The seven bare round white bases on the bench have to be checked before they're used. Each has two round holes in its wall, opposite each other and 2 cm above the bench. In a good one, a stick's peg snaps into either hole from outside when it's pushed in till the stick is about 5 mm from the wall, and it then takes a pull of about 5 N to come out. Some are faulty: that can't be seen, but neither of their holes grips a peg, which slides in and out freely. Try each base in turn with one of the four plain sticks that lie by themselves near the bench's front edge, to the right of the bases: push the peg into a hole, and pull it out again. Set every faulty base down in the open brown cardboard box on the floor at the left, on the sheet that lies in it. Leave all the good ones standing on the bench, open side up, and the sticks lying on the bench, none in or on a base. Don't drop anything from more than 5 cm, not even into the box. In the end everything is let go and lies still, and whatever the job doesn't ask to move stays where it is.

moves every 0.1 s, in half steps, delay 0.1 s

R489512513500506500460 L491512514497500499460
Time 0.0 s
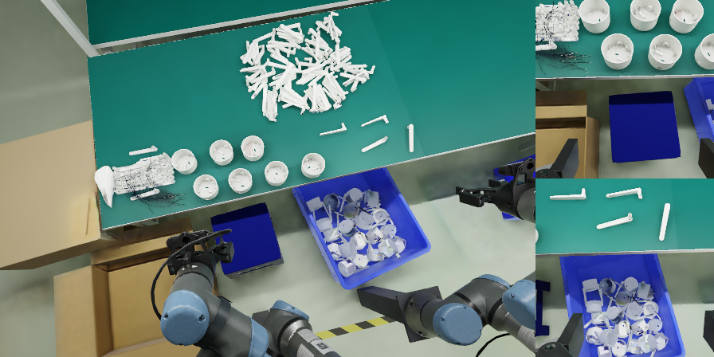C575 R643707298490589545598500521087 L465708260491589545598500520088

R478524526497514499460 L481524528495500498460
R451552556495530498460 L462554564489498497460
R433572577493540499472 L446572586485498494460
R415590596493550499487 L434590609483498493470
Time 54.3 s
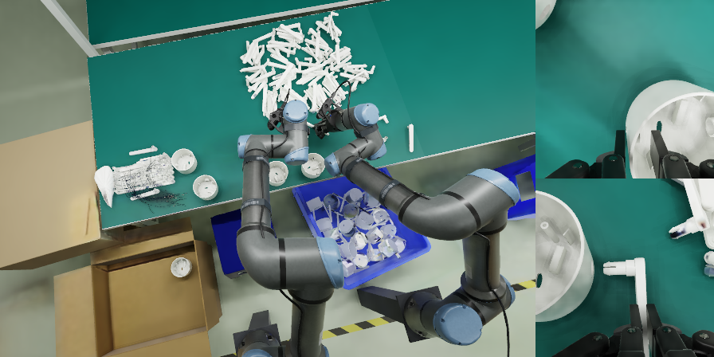C575 R555804386457587526551500586007 L531799366504600506554493584021

R497496499
R497496499
R497496499
hold
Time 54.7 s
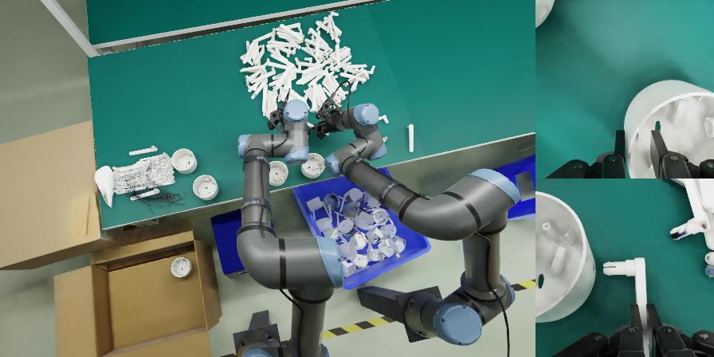C575 R555804386457587526551500586007 L531799366504600506554493584021

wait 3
R499500498
R498500496
R492500489
R487500480
R482500471
R483500468
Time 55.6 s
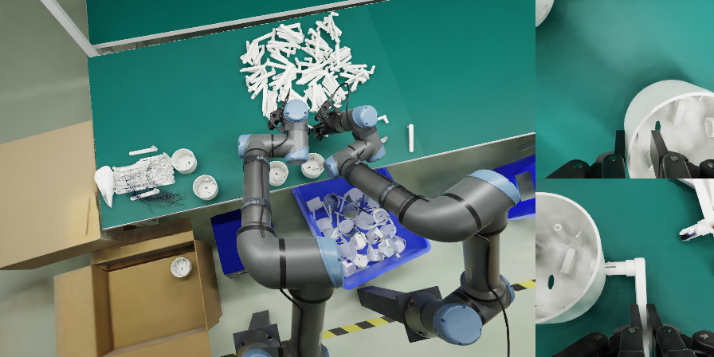C575 R553804382457587526551500586007 L531799366504600506554493584021

R485500472
R488500477
R493500490
R496500497
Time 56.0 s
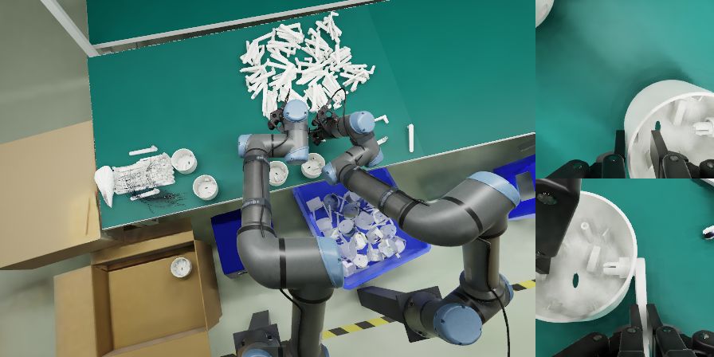C575 R550804378457587526551500586007 L531799366504600506554493584021

R498500501
R500500500
hold
R500504500
R500504500
R504506507
R509508513
R517506527
R522504536
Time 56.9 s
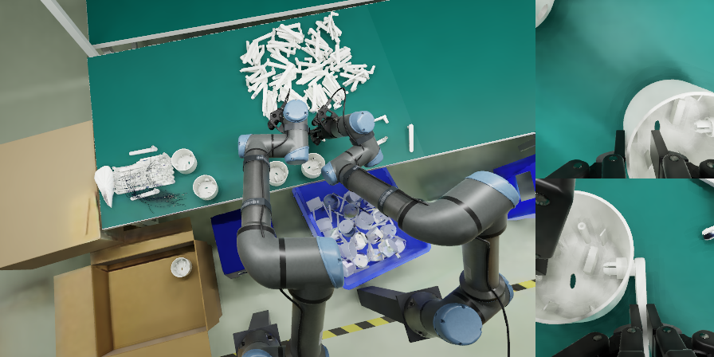C575 R551804380457587526551500586007 L531799366504600506554493584021

R524502540
R523504538
R521504530
R515504524
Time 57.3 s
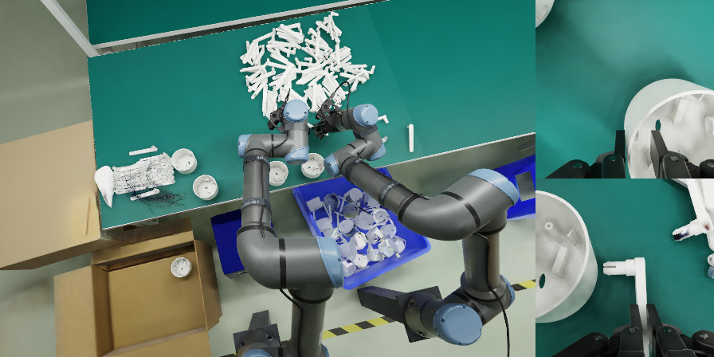C575 R555804387457587526551500586007 L531799366504600506554493584021

R508502511
R503502505
hold
hold
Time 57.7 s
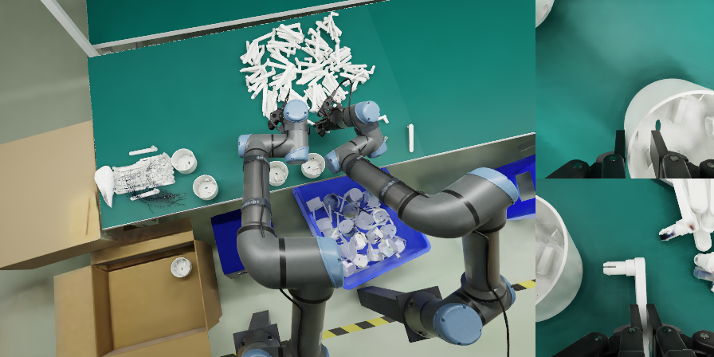C575 R556804388457587526551500586007 L531799366504600506554493584021

L498500496500500500480
L494500494500500500480
L493494490500500500480
L493486492500500500495
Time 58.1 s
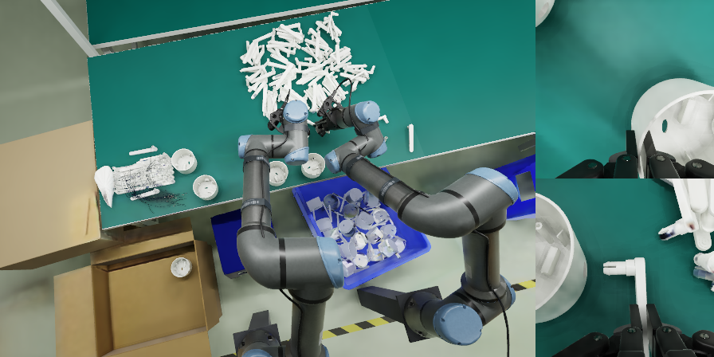C575 R556805388457587526551500586007 L531800366504600506554493584006

L479458482500502500495
L464434472500504500495
L431410449500508500495
L412408434500512500495
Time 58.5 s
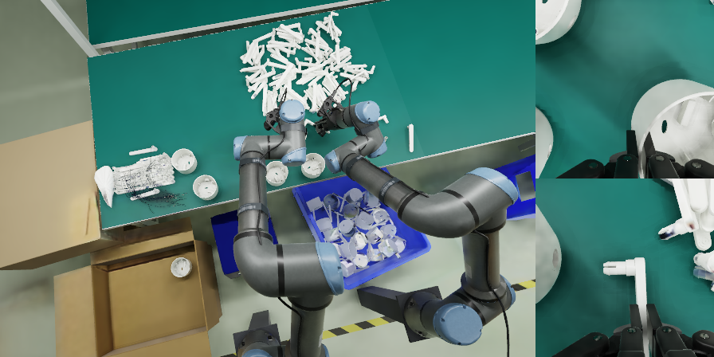C575 R556805388457587526551500586007 L525790361504600506557493582006

L388428415500514500495
L383450409500514500495
L374478402500516500495
L372486401500516500495
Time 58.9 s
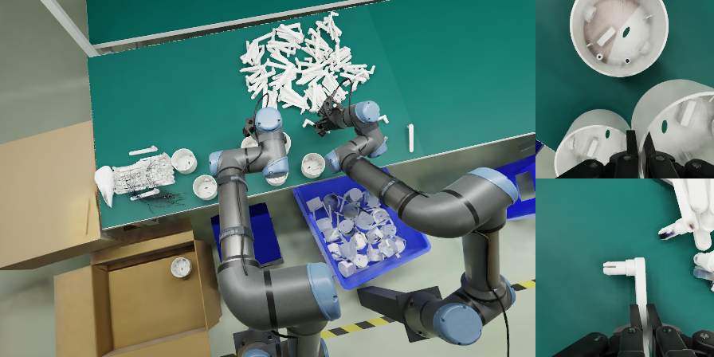C575 R556805388457587526551500586007 L505780345505600505564493577006

L368496399500516500495
L368496399500516500495
L368496399502516499495
L368496399502516499495
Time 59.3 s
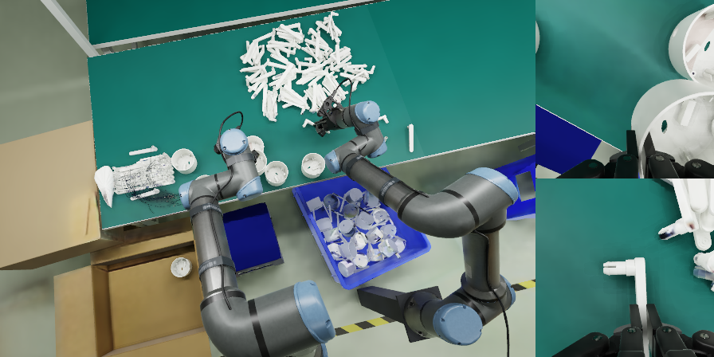C575 R556805388457587526551500586007 L481780327505600504572493569006

L368496399500516500495
L368498399501518502495
L370498398501518502495
L370498398500516500495
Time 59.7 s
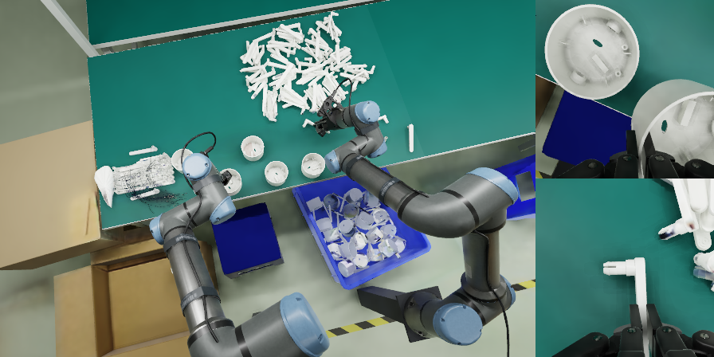C575 R556805388457587526551500586007 L457780309506600504579493561006

L371498399500516500495
L370500398500516500495
L376522401500516500495
L380540408500514500495
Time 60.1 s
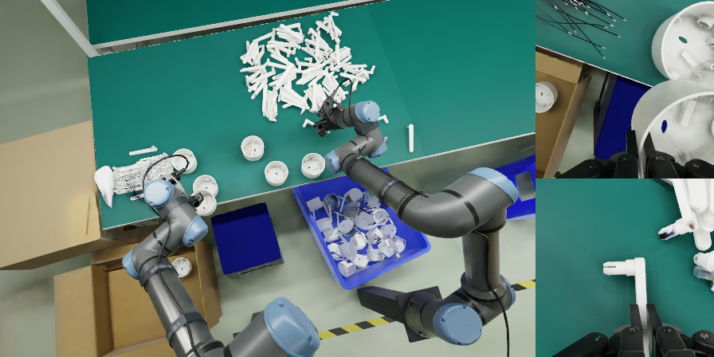C575 R556805388457587526551500586007 L433781291506600504585493553006

L390572414500514500495
L394588417500514500495
L399604418500514500495
L399604418500512500495
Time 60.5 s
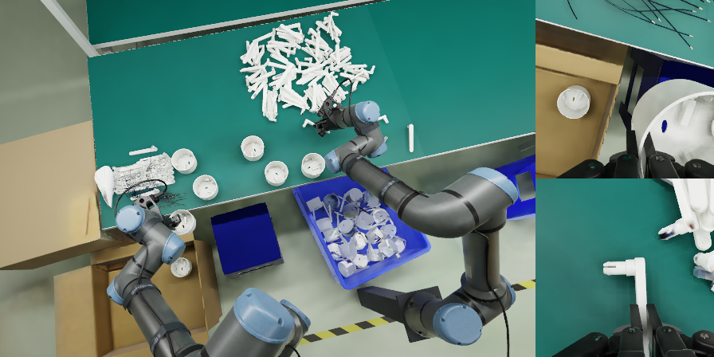C575 R556805388457587526551500586007 L413795276506600503589493545006

L400606420500512500495
L400604420499512498495
L404608423499512498495
L406610423500512500495
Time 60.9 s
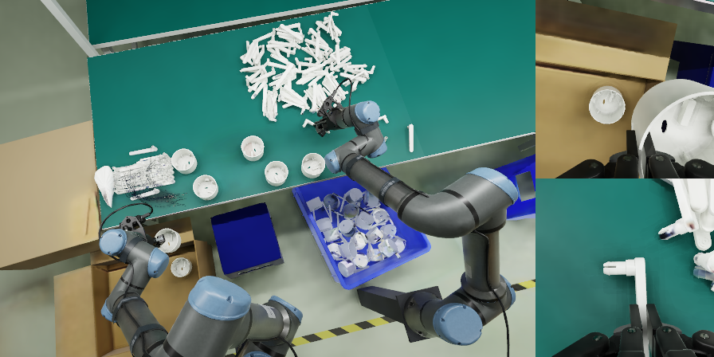C575 R556805388457587526551500586007 L395814262507600503592492538006

L417622436500510500495
L428632443500510500495
L438644452500508500495
L442648452500508500495
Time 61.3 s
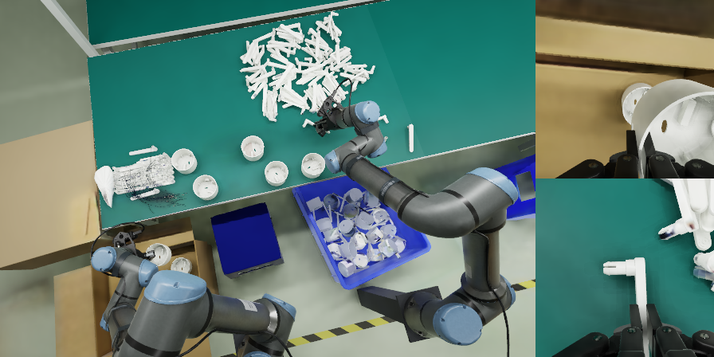C575 R556805388457587526551500586007 L382838251507600503595492531006

L444650455500506500495
L444648455498506501495
L444648455498506501495
L444648455500508500495
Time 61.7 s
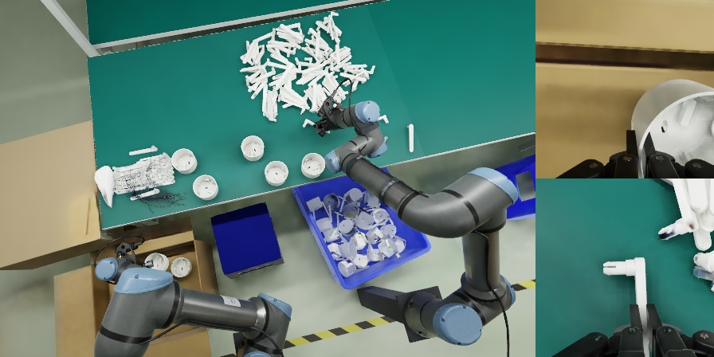C575 R556805388457587526551500586007 L371865243507600502596493528006

L448644458500508500495
L451636460500506500495
L466608471
L477584478
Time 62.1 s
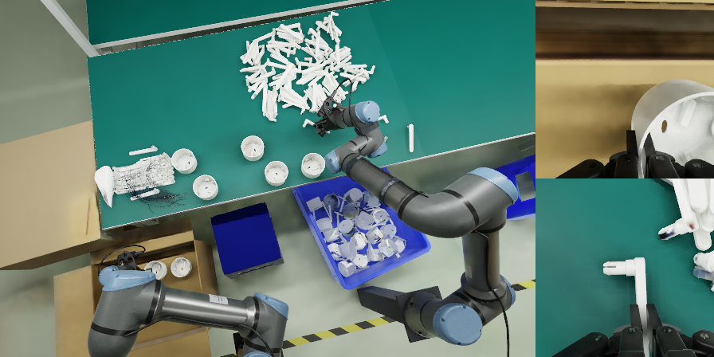C575 R556805388457587526551500586007 L362890236507600502597493524006

L491550491
L494534494
L499514498500502500520
L499508498500502500520
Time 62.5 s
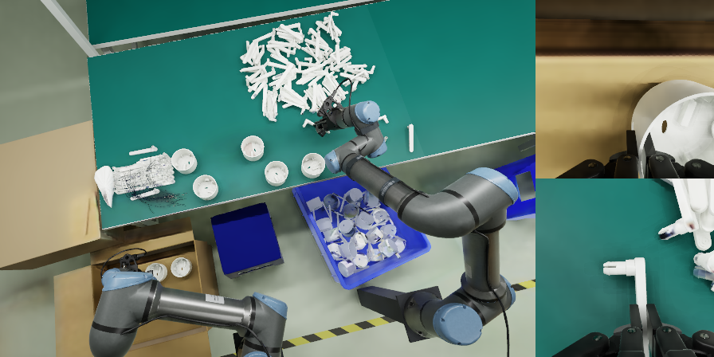C575 R556805388457587526551500586007 L361897235507600502597493523006

L499502498500502500520
L501502497500500500508
hold
hold
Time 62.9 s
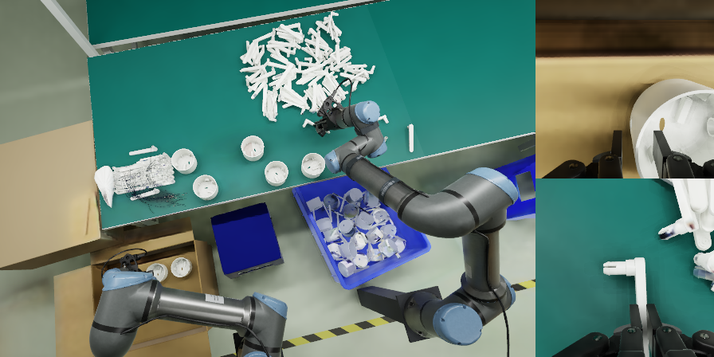C575 R556805388457587526551500586007 L361897235507600502597493523025

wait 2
L500482500
L500464500
L505420504
L509392509
L528364521500496500500
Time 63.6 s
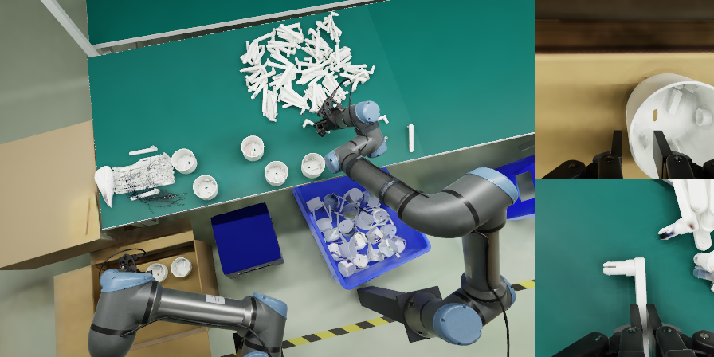C575 R556805388457587526551500586007 L363886235507600501597492523025

L542358532500494500500
L559352541500492500500
L565354544501492502500
L568354545501492502500
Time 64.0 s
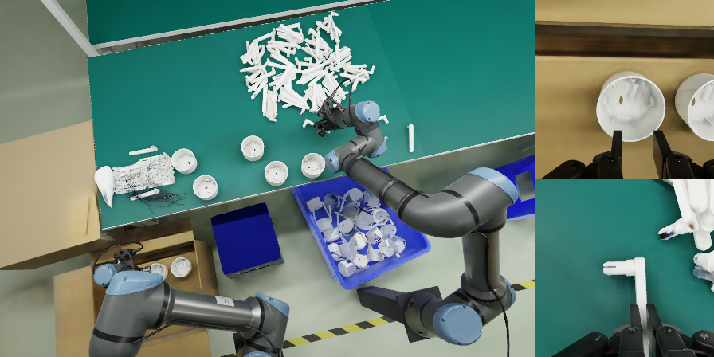C575 R556805388457587526551500586007 L372861242508600502596492527025

L568354545501492502500
L566352546500494500500
L569354547500494500500
L575360550500492500500
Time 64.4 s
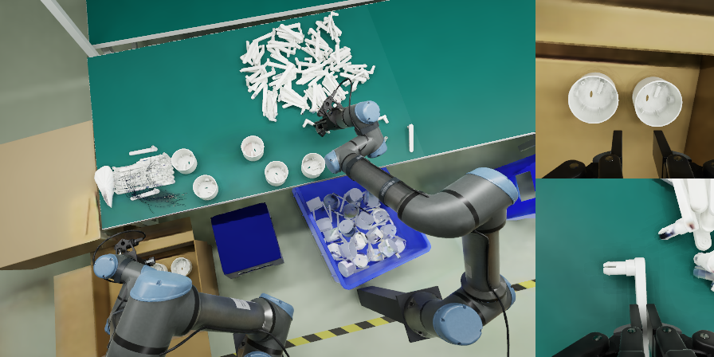C575 R556805388457587526551500586007 L384835250507600502595492531025

L581368554501490502500
L595384562500490500500
L605398568500490500500
L615408574500488500500
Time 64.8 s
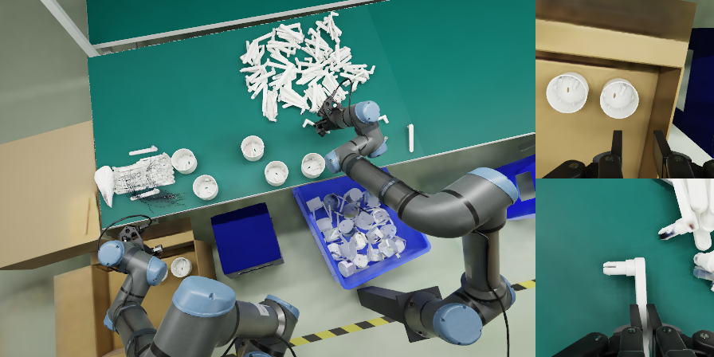C575 R556805388457587526551500586007 L401813260507600502593492537025

L619412577501486502500
L622412578501486502500
L622414578500488500500
L622416578500488500500
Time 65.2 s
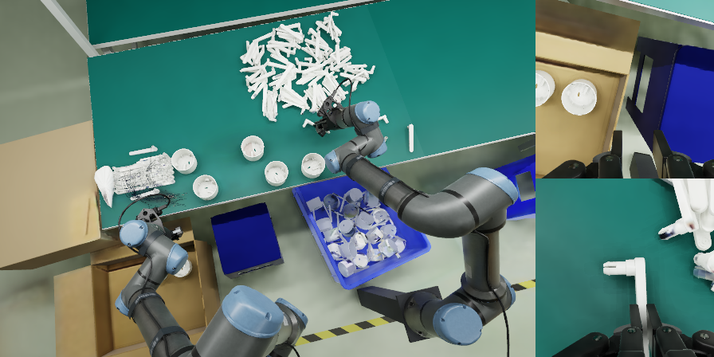C575 R556805388457587526551500586007 L423798274507600503589493545025

L620418578500488500500
L623438581501486502500
L628456585501486502500
L636480588500486500500
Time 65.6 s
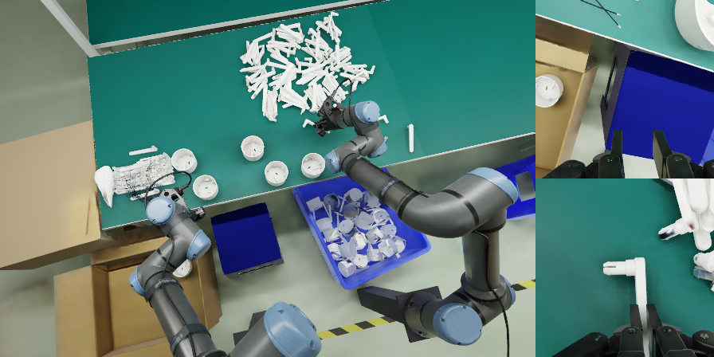C575 R556805388457587526551500586007 L445787288506600503585493552025

L639488589500486500500
L639498589502484499500
L640498590503484501500
L640498590500484500500
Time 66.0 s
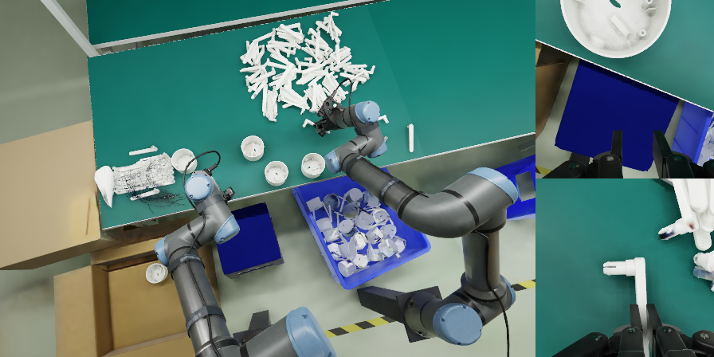C575 R556805388457587526551500586007 L470785304506600504579493560025

L640498590500486500500
L638500587500486500500
L635500586500486500500
L611500572500488500500
